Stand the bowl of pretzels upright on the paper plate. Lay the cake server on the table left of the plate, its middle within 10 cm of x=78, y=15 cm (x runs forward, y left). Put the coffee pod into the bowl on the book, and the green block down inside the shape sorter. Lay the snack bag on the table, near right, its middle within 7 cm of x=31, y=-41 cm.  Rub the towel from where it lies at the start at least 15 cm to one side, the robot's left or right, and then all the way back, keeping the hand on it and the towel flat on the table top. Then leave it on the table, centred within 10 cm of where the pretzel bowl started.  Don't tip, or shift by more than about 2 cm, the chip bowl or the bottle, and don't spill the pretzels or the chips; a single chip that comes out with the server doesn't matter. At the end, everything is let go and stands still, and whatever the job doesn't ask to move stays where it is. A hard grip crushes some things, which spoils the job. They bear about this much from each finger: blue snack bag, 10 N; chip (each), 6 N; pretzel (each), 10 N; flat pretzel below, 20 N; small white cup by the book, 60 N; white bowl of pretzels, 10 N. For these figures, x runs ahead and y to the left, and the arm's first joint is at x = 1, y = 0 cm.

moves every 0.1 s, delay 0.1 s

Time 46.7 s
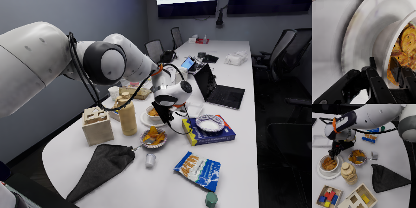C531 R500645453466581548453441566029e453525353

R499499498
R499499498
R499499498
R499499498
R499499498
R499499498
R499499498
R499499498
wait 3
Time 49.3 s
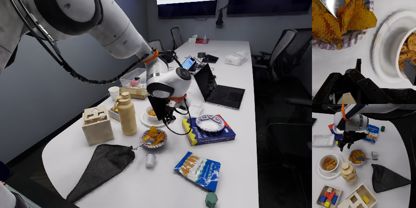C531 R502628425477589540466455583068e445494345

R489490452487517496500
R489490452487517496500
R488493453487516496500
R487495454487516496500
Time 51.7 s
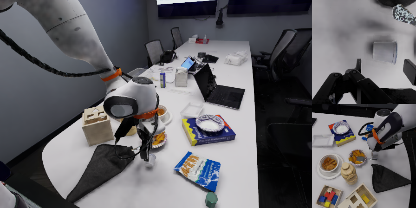C531 R483634366497600499520501598068e423477341

R511493513501501496500
R512493513501501496500
R512493513501501496500
R511493513501501496500
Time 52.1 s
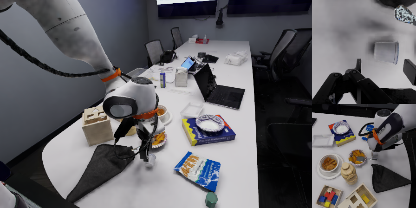C531 R483634366498600499520502598068e422477341

R509494513501501497500
R507496511
R505499507
R504501503
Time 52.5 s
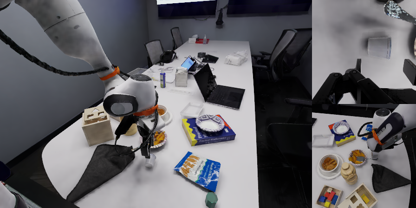C531 R485632369500600500521500598068e422476341

R502502500
R501502498
R501503498
R500503498
R500503499
R500503499
R500502499
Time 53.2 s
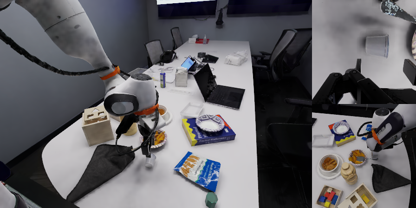C531 R486632369500600500521500598068e422477341

hold
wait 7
R497511501
R493521502500501501500
R493531502
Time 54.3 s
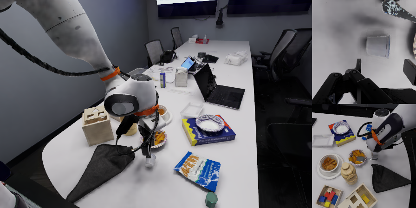C531 R485633369500600499521501598068e423478342

R495535502501502500500
R499531501
R502527501
R504522501
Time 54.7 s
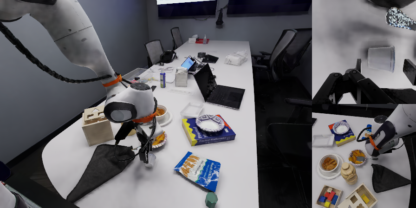C531 R482641369499600499523502597068e425483346

R504518502
R504515502
R503512502
R503511501
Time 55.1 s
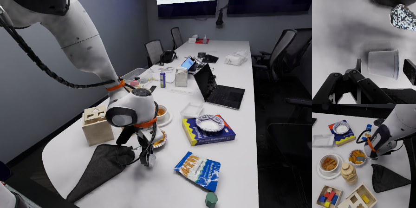C531 R483647370499600499524502597068e428487348

R502511501
R502511500
R502510500
R502507500
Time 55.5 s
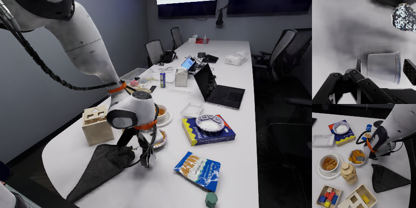C531 R483649370499600499524501597068e429489349

R503504500
R502502500
R502501500
hold
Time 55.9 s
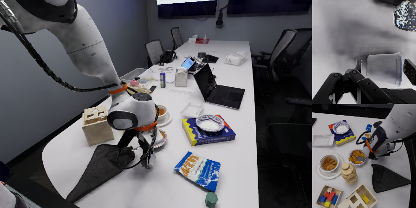C531 R483651370499600499523501597068e430490350

hold
hold
hold
hold
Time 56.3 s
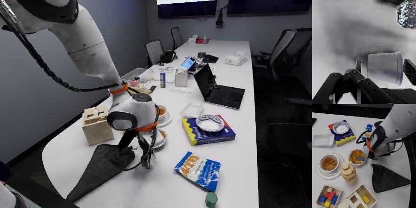C531 R483651370500600500523500597068e431490350

hold
R500500500500500500460
R500500500500500500460
R500500500500500500460
